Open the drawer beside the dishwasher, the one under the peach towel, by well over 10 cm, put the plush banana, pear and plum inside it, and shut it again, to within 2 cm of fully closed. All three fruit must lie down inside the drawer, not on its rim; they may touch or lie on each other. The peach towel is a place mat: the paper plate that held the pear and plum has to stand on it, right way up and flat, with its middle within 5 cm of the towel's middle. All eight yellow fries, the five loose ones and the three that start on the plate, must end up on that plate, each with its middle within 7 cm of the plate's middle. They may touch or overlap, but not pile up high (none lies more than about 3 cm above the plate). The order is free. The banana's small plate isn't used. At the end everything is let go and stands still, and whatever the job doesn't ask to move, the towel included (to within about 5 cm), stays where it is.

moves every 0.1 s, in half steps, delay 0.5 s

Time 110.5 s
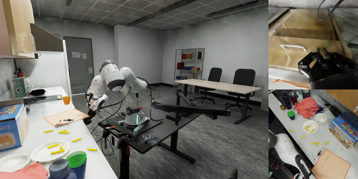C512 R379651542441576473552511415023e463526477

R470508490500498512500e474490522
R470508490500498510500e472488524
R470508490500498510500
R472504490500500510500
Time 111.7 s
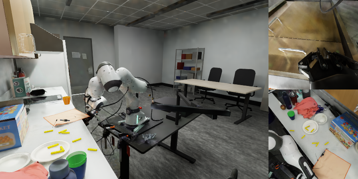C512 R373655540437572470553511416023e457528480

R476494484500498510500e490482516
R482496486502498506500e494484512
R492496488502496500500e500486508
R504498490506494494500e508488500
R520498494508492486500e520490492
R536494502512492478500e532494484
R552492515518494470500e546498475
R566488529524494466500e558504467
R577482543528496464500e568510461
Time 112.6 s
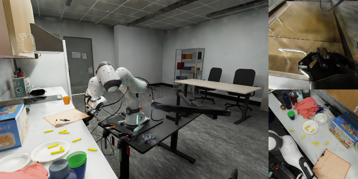C512 R374655539438573469554511417023e457528480

R583474555534498462500e577518457
R585464565538500462500e585522455
R581450573544502465500e591524457
R577436579548504469500e597526459
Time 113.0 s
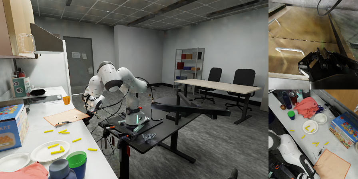C512 R378654539450581470560507420023e461527478

R571422583552506473500e602526461
R565408583554508477500e608526465
R559394583556510481500e612528471
R551384581558512487500e614528475
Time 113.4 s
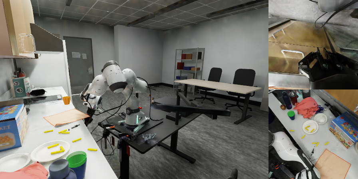C512 R389649546469593482563506422023e470528474

R545374577558512493500e616528481
R537368570558510499500e616526487
R533362562556510503500e616526493
R527362556554508509500e614524499
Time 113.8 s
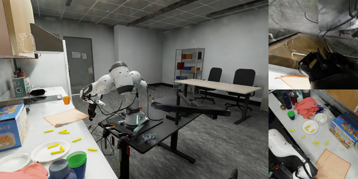C512 R398639555482598503562514423023e482530470

R523362548552508513500e610524505
R519368540548506515500e606522511
R518374532546504519500e600522515
R514382526540502518500e594520517
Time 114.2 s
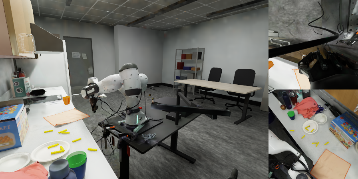C512 R404618566490594534560533427023e499532467

R512392520536502520500e586518519
R510404516532500520500e576516521
R508418514526500518500e566514519
R506434510522498516500e554512519
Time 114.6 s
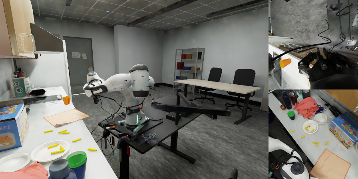C512 R407598571489582556555552435023e513535468

R504448510516498514500e542510515
R502464508512498512500e530506510
R500478506508498508500e520504508
R498488506504498506500
